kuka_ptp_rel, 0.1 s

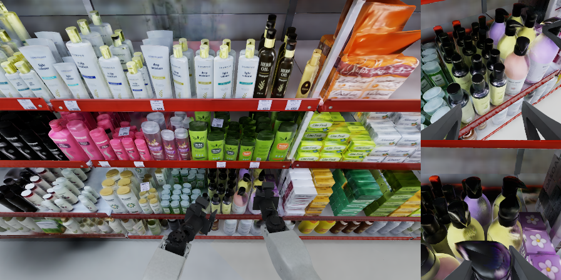R joints 1 -4 13 73 -8 -1 -9, 633 -142 216, 94 4 -35, 4 -100 -1, 30. L joints -12 11 -14 -92 1 12 16, 525 85 251, 78 -46 -43, -51 -86 0, 59. Torso joints -345. Base. Camera 157 62 1042, 68 2 -73, 2 -100 -1

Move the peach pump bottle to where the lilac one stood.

R: PTP_REL {A1 1.44, A2 -0.24, A3 0.00, A4 1.68, A5 0.13, A6 -0.03, A7 -0.27}
R: GRIP(14.8)
L: GRIP(60.0)
